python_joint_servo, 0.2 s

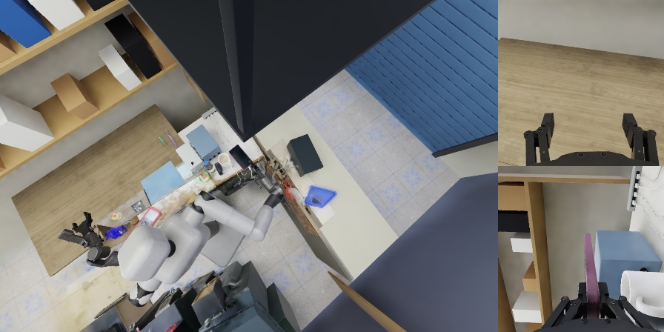R joints -81 6 48 -81 113 43 71, -44 -579 172, 95 -32 3, 2 -5 -100, 11. L joints -11 8 -3 -116 -8 51 -9, 573 237 256, 96 -13 -25, -13 -99 2, 72. Camera -209 -324 1353, 13 -19 -97, -84 -54 -1
right.servo_j([-1.406, 0.105, 0.845, -1.412, 1.979, 0.750, 1.244])
right.gripper.move(0.011)
left.servo_j([-0.189, 0.142, -0.060, -2.024, -0.145, 0.886, -0.157])
left.gripper.move(0.072)

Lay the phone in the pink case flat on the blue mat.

right.servo_j([-1.475, 0.070, 0.950, -1.514, 1.916, 0.836, 1.293])
right.gripper.move(0.000)
